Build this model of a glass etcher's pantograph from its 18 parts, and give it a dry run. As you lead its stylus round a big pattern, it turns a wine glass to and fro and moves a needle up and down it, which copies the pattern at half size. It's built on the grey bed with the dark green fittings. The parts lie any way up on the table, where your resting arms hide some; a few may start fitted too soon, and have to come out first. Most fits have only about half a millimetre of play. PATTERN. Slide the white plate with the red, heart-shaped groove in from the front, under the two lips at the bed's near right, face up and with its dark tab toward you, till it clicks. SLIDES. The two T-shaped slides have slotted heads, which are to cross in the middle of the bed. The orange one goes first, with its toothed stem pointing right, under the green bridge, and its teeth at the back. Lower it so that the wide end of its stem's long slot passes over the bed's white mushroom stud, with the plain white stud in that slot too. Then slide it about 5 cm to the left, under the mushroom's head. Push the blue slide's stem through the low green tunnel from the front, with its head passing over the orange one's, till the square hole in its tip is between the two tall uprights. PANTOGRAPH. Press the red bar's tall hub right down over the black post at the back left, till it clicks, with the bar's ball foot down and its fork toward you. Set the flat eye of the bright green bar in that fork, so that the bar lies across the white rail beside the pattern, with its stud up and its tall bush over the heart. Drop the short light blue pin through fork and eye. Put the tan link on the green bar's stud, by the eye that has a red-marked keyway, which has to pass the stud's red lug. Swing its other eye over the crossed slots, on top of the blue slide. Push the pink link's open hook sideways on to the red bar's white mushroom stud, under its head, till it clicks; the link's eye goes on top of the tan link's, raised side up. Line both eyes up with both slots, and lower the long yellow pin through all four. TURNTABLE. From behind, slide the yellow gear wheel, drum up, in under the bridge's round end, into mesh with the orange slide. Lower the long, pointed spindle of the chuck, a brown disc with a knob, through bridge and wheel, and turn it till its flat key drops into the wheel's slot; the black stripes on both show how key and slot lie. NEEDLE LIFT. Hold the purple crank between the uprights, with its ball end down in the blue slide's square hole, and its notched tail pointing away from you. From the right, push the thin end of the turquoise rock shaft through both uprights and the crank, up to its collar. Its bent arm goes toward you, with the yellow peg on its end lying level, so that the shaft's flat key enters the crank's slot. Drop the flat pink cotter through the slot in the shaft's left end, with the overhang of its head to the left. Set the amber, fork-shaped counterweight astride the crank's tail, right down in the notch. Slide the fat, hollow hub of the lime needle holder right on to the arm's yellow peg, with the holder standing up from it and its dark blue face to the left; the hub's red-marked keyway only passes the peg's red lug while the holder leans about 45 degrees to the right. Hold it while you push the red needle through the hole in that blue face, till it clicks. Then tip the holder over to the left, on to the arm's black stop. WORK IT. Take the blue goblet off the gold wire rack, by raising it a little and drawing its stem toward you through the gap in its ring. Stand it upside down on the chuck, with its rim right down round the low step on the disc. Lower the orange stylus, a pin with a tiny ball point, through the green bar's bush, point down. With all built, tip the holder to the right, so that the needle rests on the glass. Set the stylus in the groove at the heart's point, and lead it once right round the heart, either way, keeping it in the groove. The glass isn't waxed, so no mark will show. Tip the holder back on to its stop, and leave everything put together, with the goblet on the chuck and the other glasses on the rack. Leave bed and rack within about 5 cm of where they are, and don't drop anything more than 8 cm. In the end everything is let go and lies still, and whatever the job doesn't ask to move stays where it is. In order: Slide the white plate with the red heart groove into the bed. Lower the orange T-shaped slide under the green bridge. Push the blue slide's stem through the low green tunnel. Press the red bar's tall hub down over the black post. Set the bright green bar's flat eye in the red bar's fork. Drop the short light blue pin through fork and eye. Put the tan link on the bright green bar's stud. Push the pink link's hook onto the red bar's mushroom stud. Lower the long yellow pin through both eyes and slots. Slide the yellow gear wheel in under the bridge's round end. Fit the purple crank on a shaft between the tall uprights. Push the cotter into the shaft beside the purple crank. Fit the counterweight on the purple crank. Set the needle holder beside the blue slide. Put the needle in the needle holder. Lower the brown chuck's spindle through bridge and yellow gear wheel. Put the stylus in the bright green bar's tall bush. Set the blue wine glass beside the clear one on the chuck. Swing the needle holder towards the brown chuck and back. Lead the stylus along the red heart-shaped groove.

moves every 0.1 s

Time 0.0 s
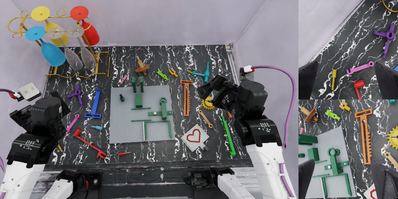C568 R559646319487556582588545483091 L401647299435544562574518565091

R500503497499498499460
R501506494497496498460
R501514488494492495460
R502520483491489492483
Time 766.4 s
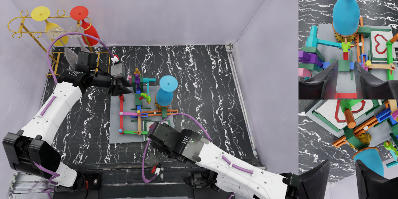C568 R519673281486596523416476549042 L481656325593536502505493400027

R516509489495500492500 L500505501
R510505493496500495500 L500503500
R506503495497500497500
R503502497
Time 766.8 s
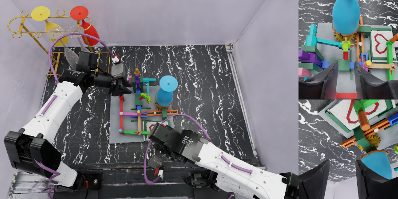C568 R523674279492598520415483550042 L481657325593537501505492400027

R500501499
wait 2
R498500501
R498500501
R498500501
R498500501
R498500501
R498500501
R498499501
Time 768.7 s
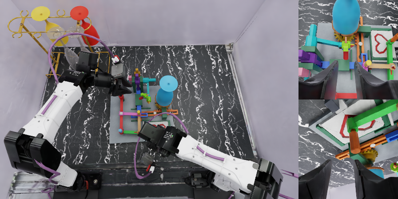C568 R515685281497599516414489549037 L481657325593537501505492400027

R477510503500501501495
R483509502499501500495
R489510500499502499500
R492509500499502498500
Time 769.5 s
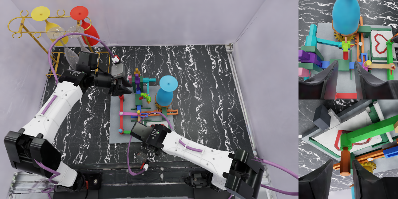C568 R511692282502599512413496549032 L481657325593537501505492400027

R495503499
R495504499499501499500
R495503499500501499500
R495501499
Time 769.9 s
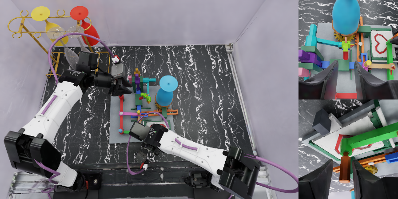C568 R511695282505599510413499549032 L481657325593537501505492400027

R495499499
R495497499
R495496499
R495496499
R496496499
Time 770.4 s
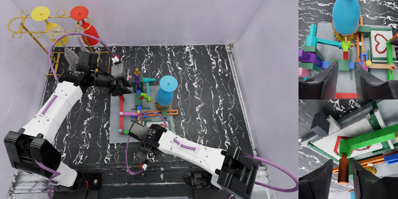C568 R510695282504599511413499549032 L481657325593537501505492400027

R498497500
hold
hold
hold
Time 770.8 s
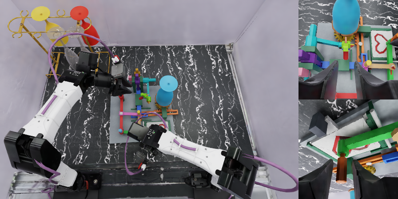C568 R510694282504599511414498550032 L481657325593537501505492400027

R500500500500501499468
R500500500500500499468
R501500500500500499480
R501500500500500499486
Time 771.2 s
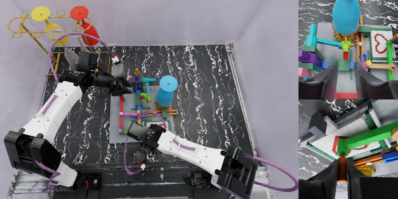C568 R509694282504599511414498551015 L481657325593537501505492400027

R501500500500500499486
R501500500500500500486
R501499499500499500490
R501498499
R502499497
R503498495
R503499494
R504499493500498500490
R505499493
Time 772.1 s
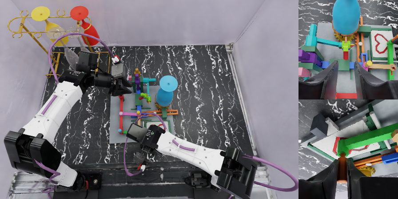C568 R509694281505599511413499550015 L481657325593537501505492400027

R505499493
R505498494
R505498496
R505498496
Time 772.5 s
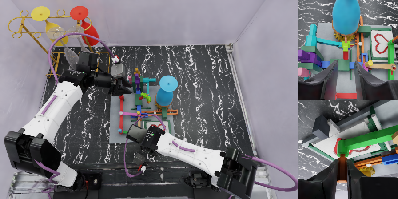C568 R509695280505599511413499549015 L481657325593537501505492400027

R505498496
R505498496
R504498497
R503499498
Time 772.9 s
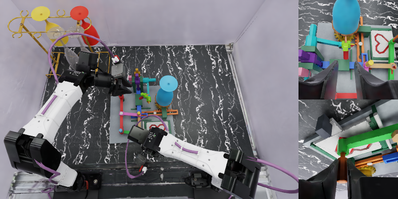C568 R510694280504599512413497549015 L481657325593537501505492400027

R502500499
R502502499
R502501499
R502501499
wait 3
R501502500
R500502500
R500504500
R500505499
R501506499
R501507499
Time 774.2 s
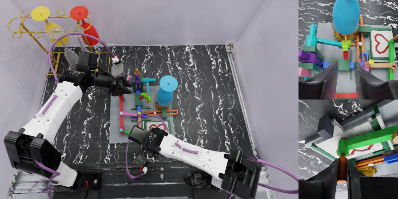C568 R511695279504599511413498549015 L481657325593537501505492400027

R499505500
R498503500
R498502500
R498502500
R498502500
R498502500
R498502500
R498502500
R498502500
R498502500
R499502501
R499502501
R499502501
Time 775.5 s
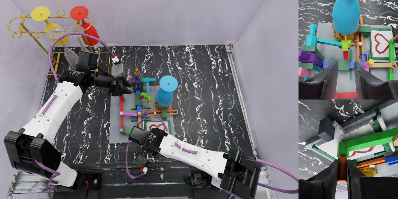C568 R511695279504599511413498549015 L481657325593537501505492400027

hold
hold
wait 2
R500500500500500500532
R500500500500500500532
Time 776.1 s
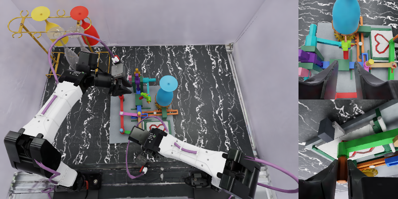C568 R511696279505599511413498549030 L481657325593537501505492400027

R500500500500500500529
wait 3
R500496500500500501500
R500493500501500502500
R500486500502500505500
R499480501503500507500
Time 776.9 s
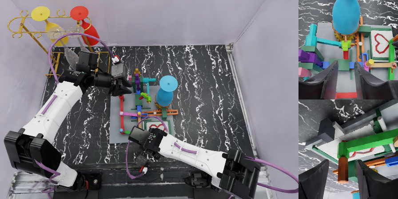C568 R511695279504599511413498549045 L481657325593537501505492400027

R499475501504500509500
R498471501505500510500
R505471500504500508500
R511472499503501506500
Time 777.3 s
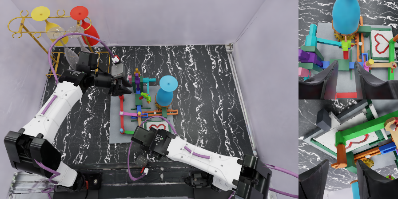C568 R510689279496599515413489549045 L481657325593537501505492400027

R518471498502501504500
R523470497502501503500
R525470496
R526471497501501502500
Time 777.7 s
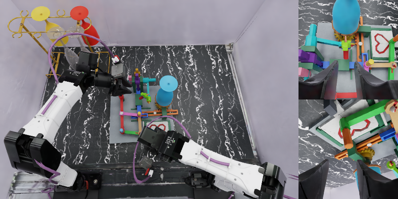C568 R515681278492598518415484550045 L481657325593537501505492400027

R522476498
R519479499501500501500
R512486499
R507489499
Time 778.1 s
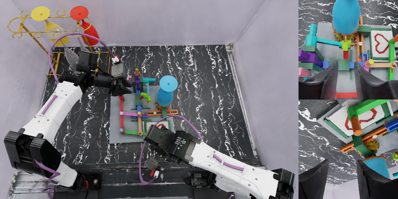C568 R520677278492598518415484551045 L481657325593537501505492400027

R504492500
R503492501
R502492502
R502492502
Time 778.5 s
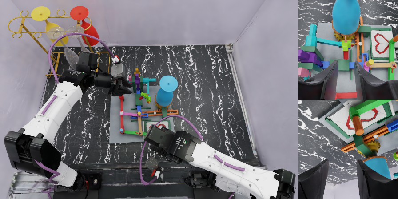C568 R520676277493598518415484550045 L481657325593537501505492400027

R501492502
R500494501
R499496501
R498497501
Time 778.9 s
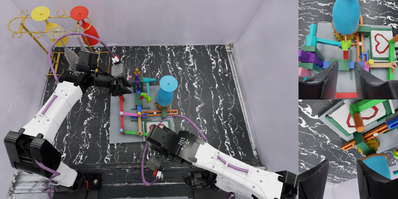C568 R521675278492598518415484550045 L481657325593537501505492400027

R498498501
R498498501
hold
hold
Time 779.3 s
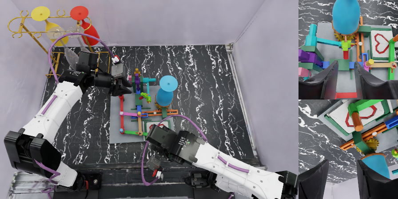C568 R521674278491598519415483550045 L481657325593537501505492400027

hold
hold
hold
hold
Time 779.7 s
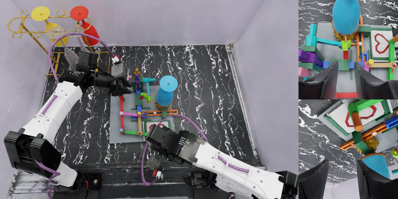C568 R521674278491598519415483550045 L481657325593537501505492400027

hold
hold
hold
hold
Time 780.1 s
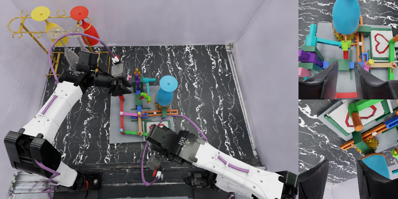C568 R521674278491598519415483550045 L481657325593537501505492400027

hold
hold
hold
hold
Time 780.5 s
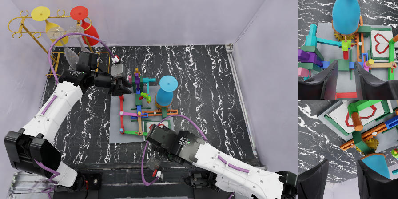C568 R521674278491598519415483550045 L481657325593537501505492400027

done
